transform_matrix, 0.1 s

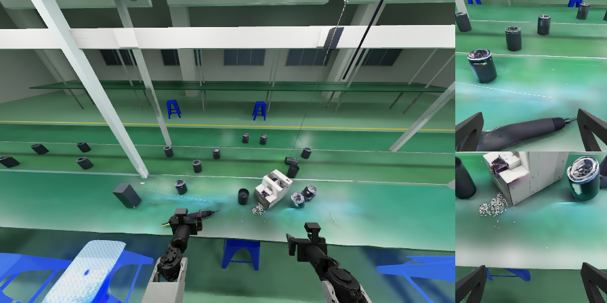R 360 -244 169, 78 -1 -62, -2 -100 -1, 89. L 456 236 185, 95 -1 -32, 0 -100 2, 89. Base. Camera 156 58 789, 79 0 -62, 0 -100 0
right matrix: 0.622 -0.020 0.783 0.360 -0.024 -1.000 -0.007 -0.244 0.782 -0.014 -0.623 0.169; gripper: 0.089
left matrix: 0.316 -0.002 0.949 0.456 0.022 -1.000 -0.009 0.236 0.949 0.023 -0.316 0.185; gripper: 0.089
base: 0.000 0.000 0.000

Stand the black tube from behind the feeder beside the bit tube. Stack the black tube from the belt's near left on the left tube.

right matrix: 0.623 -0.021 0.782 0.360 -0.024 -1.000 -0.008 -0.244 0.782 -0.014 -0.623 0.169
base: 0.010 0.000 0.000
